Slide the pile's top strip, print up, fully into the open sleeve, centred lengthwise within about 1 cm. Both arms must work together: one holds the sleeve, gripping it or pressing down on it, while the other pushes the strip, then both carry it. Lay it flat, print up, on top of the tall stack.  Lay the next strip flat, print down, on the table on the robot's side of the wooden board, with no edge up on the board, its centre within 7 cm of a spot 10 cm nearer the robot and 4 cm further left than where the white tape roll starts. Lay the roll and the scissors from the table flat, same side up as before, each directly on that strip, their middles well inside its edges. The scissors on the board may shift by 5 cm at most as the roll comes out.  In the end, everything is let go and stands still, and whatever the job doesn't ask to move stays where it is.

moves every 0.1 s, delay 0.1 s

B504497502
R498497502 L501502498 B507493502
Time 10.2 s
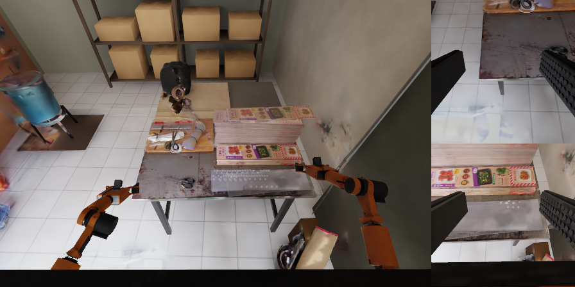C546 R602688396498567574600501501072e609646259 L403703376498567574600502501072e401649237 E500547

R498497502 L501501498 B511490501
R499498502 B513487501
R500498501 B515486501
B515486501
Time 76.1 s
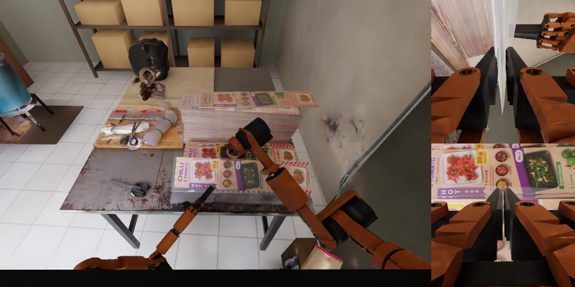C548 R515667381503584555600499497001e570630295 L496686358564465569500411455007e425645274 E500547

R504488496500500500505e506497508
R504487496500500500505
R503490496500500500505
R505496494500500500505 L500501500499500500493
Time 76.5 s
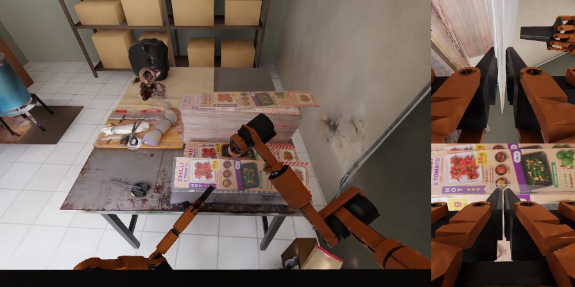C548 R516663379502584554600499497001e571630296 L496686358564465569500411455007e424646273 E500547

R508500491499500500505 L501501501497500500493
R510502490499500500505 L500501501496500500493e457521466
R510500490500500500505e509509498 L499500500496500500493e450526460
R510502490500500500505 L495504497495500501493e464517469
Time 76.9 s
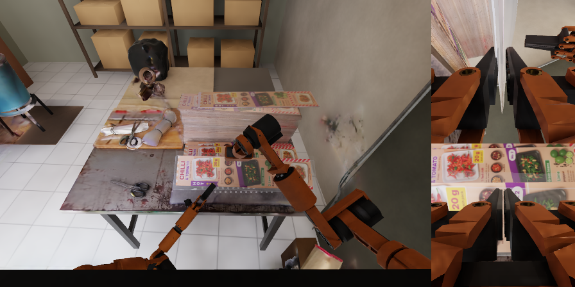C548 R520662375502584554600500497001e574631295 L497686360563468570499409459007e418649268 E500547

R510502489500500500505 L498502499495500501493
R510502489500500500505 L500501500496500500493
R509502491499500500505 L499502499496500500493
R508502491499500500505 L499502500496500500493
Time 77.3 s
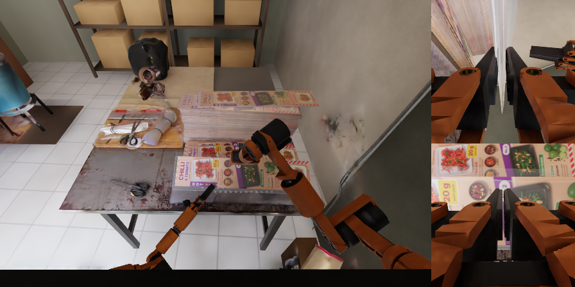C548 R525662370502584554600499497001e578634292 L498685358564473572500407465007e409652259 E500547

R509502490500500500505 L499502500496500500493
R510502489500500500505 L500502500496500500493
R510502489499500500505 L500502500496500500493
R510502490499500500505 L500502500496500500493
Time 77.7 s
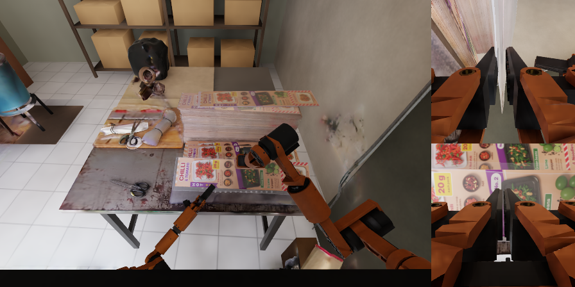C548 R528662366502584554600499497001e582636290 L498686358564477573500405470007e406653255 E500547

R510502490500500500505 L499501500496500501493
R510502489500500500505 L499501500495500501493
R509502490500500500505 L499502500496500500493
R509501491500500500505 L499502500496500500493
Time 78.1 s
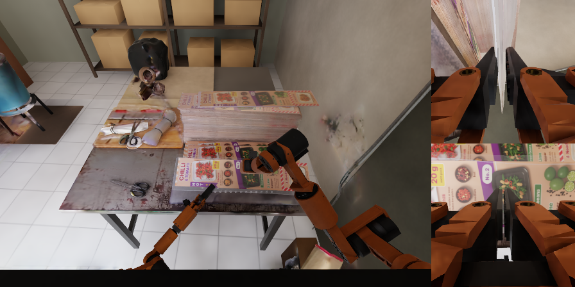C548 R532662361502584554600500497001e585638288 L498686358564482574501403476007e403653252 E500547

R509501490499500500505 L500502500496500500493
R509502490499500500505 L499502500496500500493
R510502490500500500505 L499501500496500500493
R510502489500500500505 L500501500496500500493
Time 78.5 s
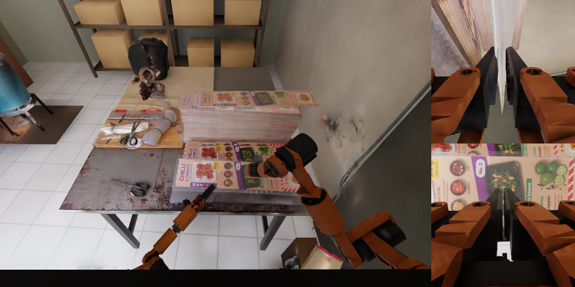C548 R536662357502585553600500497001e588640285 L498687358564486575500402482007e401654249 E500547

R510502489499500500505 L500502500496500500493
R509502490499500500505 L499501500496500500493
R509501491500500500505 L499501500496500500493
R508501491500500500505 L500501500496500501493e501500491
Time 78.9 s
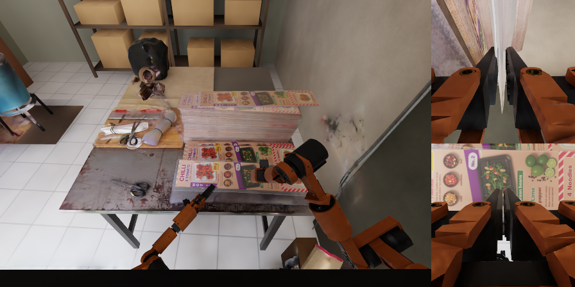C548 R540663353502585553600500497001e591641283 L498687359564491576500401488007e399654247 E500547

R507502492500500500505 L500501500497500501493e502500492
R507501493500500500505 L499501500498500500493
R506501494500500500505 L500501500498500500493
R505501495500500500505 L500501500497500500493
